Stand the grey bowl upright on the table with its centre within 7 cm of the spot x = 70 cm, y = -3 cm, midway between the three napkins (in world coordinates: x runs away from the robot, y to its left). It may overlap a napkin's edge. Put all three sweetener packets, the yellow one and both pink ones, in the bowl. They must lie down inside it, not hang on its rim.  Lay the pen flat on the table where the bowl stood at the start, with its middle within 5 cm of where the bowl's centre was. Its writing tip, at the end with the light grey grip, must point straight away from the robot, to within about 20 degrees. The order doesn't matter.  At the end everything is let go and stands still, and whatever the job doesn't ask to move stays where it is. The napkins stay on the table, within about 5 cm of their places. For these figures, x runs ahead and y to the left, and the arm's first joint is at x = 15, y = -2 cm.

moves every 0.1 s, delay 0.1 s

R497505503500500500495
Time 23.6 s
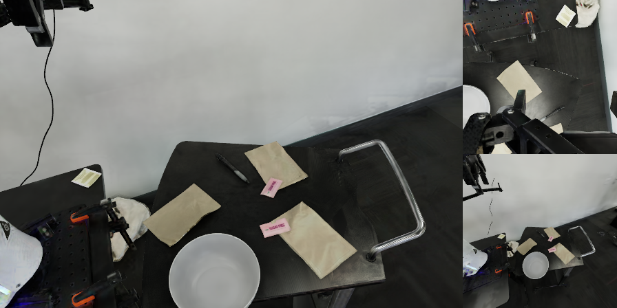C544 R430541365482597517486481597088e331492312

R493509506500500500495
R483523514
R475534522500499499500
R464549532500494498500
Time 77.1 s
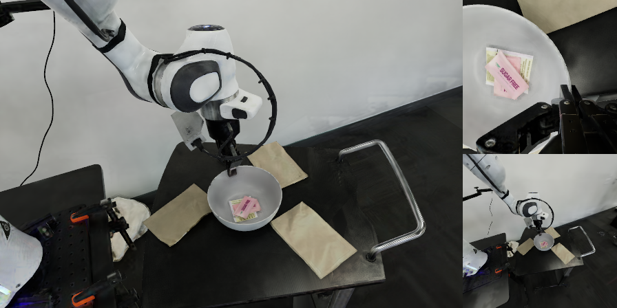C544 R488643385506599487463515592004e416497344

R500502500
R499502500
R498502500
R498502500
R498495501500499500540
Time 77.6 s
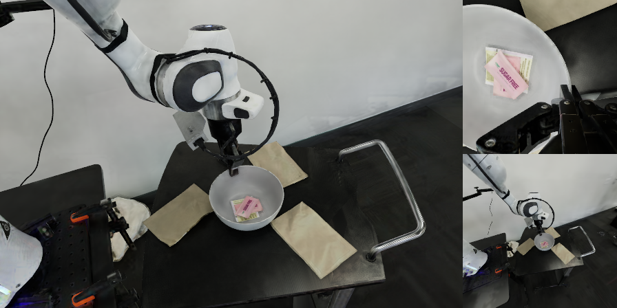C544 R489643385506599486463515592004e417497344

R498487501500499500540
R498478506500506500538
R497469510501512500529
R495466514503527500520
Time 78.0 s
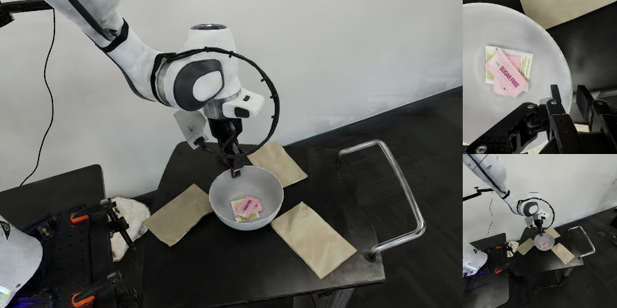C544 R490642386506599486467515593033e416497345

R492466517505538499511
R490471517506547499500
R490476517507551499500
R490481516507553499500
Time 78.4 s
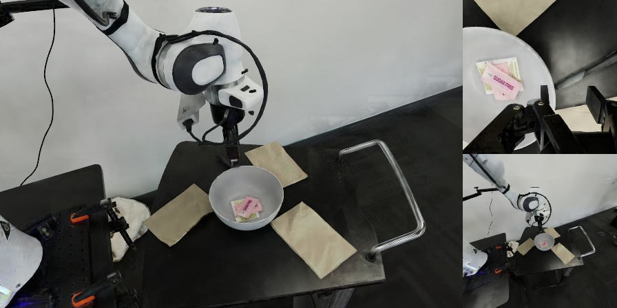C544 R490636392502599490507510599045e414496346

R491484516507554499500
R491488517506553500500
R492491518507551499500
R492495517506542499500
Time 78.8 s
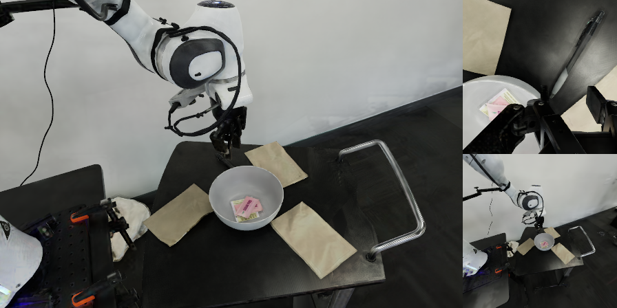C544 R488635397500600495557504582045e413496348

R494500516505533499500
R496503512505521499500
R497507509504513500500
R498505506504508500500
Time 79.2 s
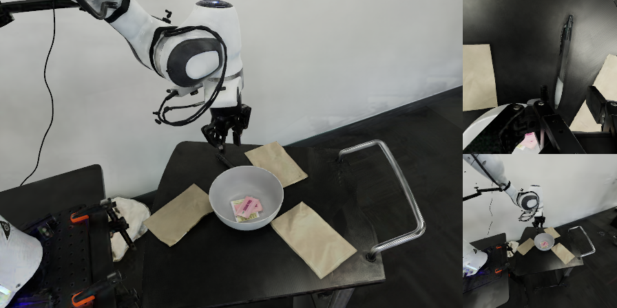C544 R487637400500600497575502566045e413496350

R499501504503505500500
R500497504503503499500
R500495505503503499500
R499494505503502499500
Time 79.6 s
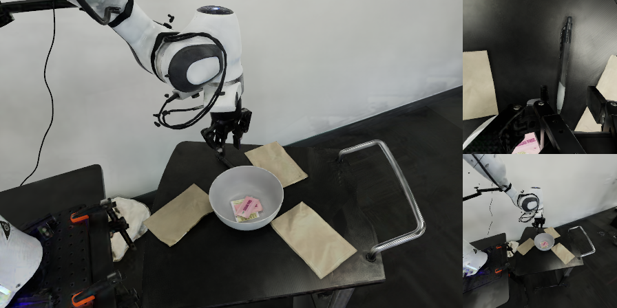C544 R487639400499600497577502564045e414497350

R499494504503502500500
R499494503
R498495501
R498495500
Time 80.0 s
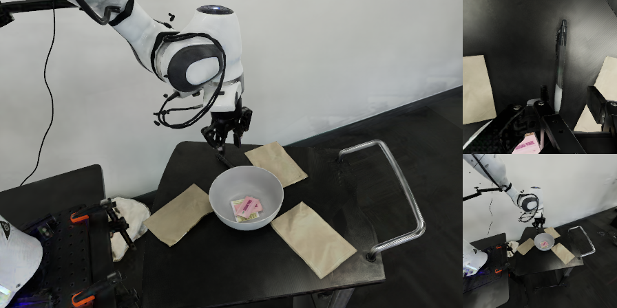C544 R487638401500600500579501562045e414497350

R498496499
R498496498
R497498498
R497499497
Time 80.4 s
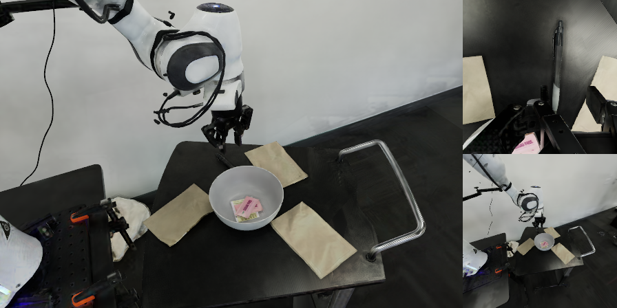C544 R488637402500600500579500562045e413497350

R497500497
R497500498
R499500499
hold
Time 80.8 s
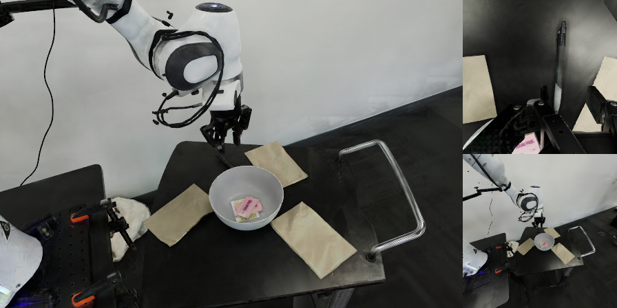C544 R487637401500600500578500562045e413496350

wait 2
R502507499
R503514499500502500500
R504525499500503500500
R505534501500505499500
R506536503500505499500
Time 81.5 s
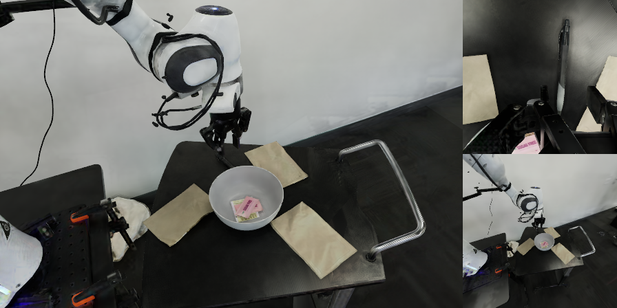C544 R487640400499600500579500562045e414497350

R505536504500505499500
R506531505500504499500
R507526506500503499500
R508522506
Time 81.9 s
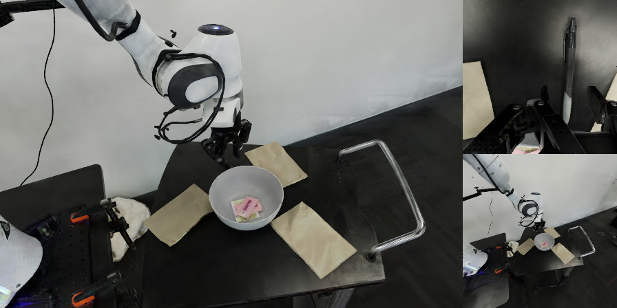C544 R486647399499600501580501560045e417500352

R508519506
R508518506
R508517507
R508516507
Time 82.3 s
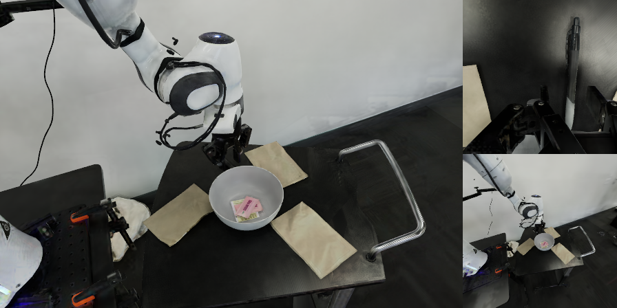C544 R486651399499600501580501560045e419502353

R508515507
R508514506
R508512506
R508511506
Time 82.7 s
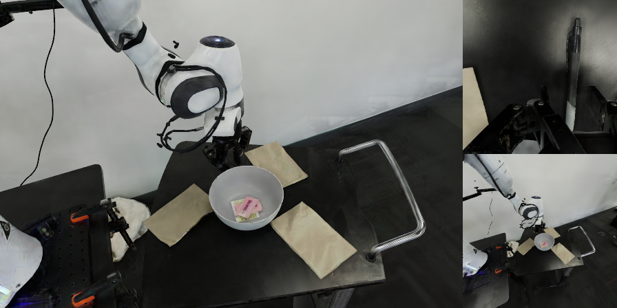C544 R486652399499600501580501560045e420503354

R508510506
R508509506
R506508505
R505507503
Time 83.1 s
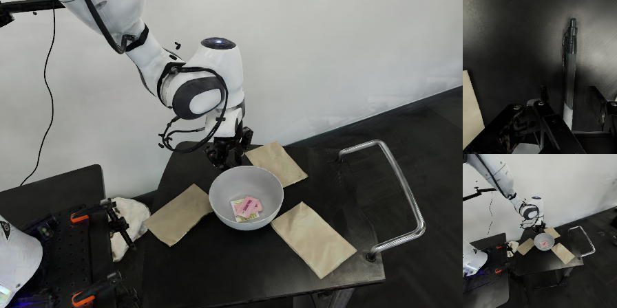C544 R487654401499600501581500558045e421504355

R503504501
R502501499
R501499498
R500497498
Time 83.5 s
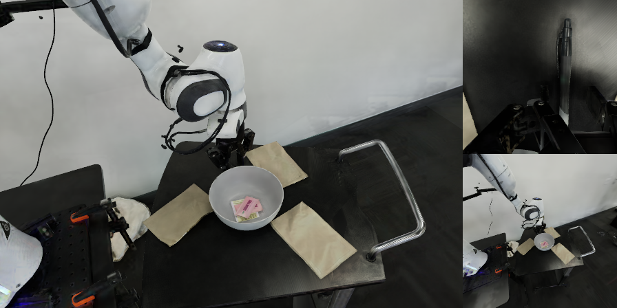C544 R488655401500600500581500558045e423506356

R499497499
R498498499
R498498499
R498498499
R498498499
R498498499
R498498499
R498498499
R498498499
R498498499
R498498499
R498499499
R498499499
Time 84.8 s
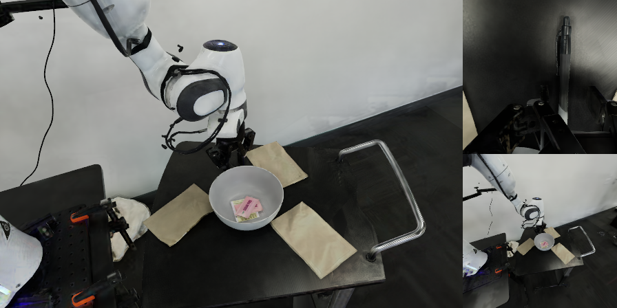C544 R488655401500600500581500558045e422506355

hold
hold
hold
hold
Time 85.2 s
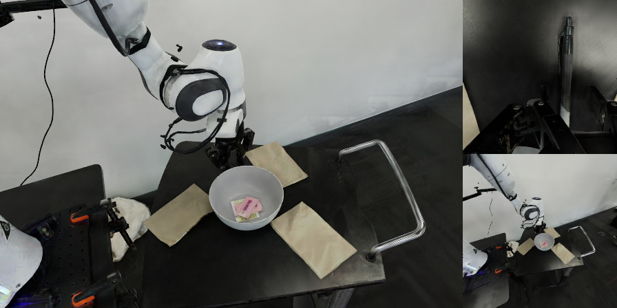C544 R488655401500600500581500558045e422505355

hold
R500502501500500500460
R500503501500500500460
R500503501500500500460
R500503501500500500469
